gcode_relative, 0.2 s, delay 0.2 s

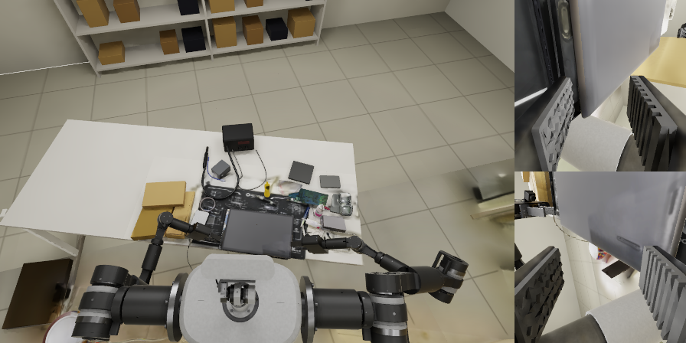R 329 -219 92, 9 86 -50, -6 -50 -86, 43. L 372 172 52, -14 -85 -51, -8 -51 86, 31. Camera -108 -47 1428, 54 1 -84, 2 -100 0

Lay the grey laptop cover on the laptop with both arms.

T1 G91 G1 X0.6 Y-1.1 Z4.1 A0.0 B0.0 C0.0 S45.0
T2 G91 G1 X0.2 Y2.3 Z9.1 A0.1 B0.0 C-0.1 S35.7
